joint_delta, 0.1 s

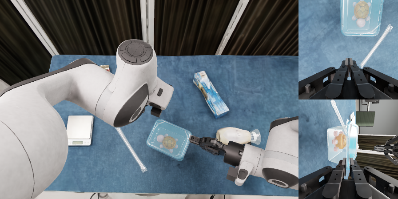R joints -24 18 -4 -159 86 104 48, 346 -186 99, 41 87 -27, 10 25 96, 7. L joints -22 3 -9 -136 2 138 38, 437 -1 180, 1 2 -100, -91 41 0, 1. Camera 181 -35 855, 39 1 -92, -1 -100 -2

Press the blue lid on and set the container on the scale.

R532447528476536518543493 L521467515509473456562499
